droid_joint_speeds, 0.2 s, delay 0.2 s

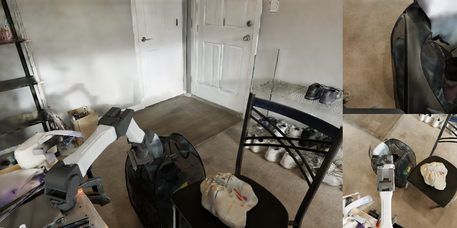R joints 29 174 117 -8 -26 -42, 445 302 -242, 11 57 -82, 97 -22 -2, 65. Camera -71 -559 564, 59 68 -44, 74 -67 -4

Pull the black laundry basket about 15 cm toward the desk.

[0.00, 0.00, 0.01, 0.00, -0.01, 0.01, 0.66]
